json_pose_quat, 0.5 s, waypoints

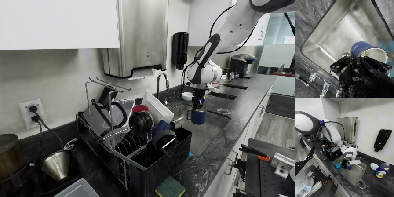R 486 -319 51, 2 -1 -100, -61 79 -2, 7. Camera 257 565 464, 54 -77 -35, -82 -57 0
{"arm": {"position": [0.486, -0.319, 0.051], "rotation": [0.006, -0.322, 0.947, -0.006], "gripper": 0.007}}

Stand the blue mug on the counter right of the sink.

{"arm": {"position": [0.420, -0.398, 0.113], "rotation": [-0.003, -0.136, 0.991, 0.003], "gripper": 0.000}}
